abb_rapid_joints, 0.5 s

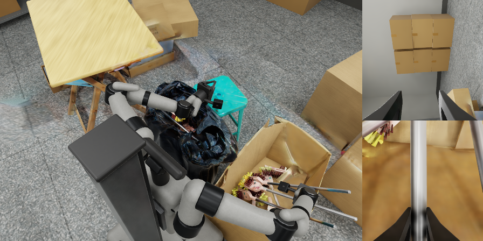R joints -70 59 -87 -72 -6 -6 -41, 477 -390 493, 25 -5 -97, 94 27 23, 14. L joints -68 71 -71 -136 4 59 19, 499 212 797, 99 11 -8, -8 0 -100, 34. Camera -227 -322 1695, 42 43 -80, 72 -69 0
T_ROB_R: MoveAbsJ [-70.3,58.9,-87.5,-72.0,-6.3,-5.6,-40.6], vmax, fine, tool0;
T_ROB_R: g_MoveTo 13.5;
T_ROB_L: MoveAbsJ [-68.3,71.1,-70.6,-136.2,4.1,59.3,19.3], vmax, fine, tool0;
T_ROB_L: g_MoveTo 33.7;

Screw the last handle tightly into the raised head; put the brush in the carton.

T_ROB_R: MoveAbsJ [-70.3,58.9,-87.5,-72.0,-6.4,-5.6,-40.6], vmax, fine, tool0;
T_ROB_R: g_MoveTo 26.3;
T_ROB_L: g_MoveTo 35.4;
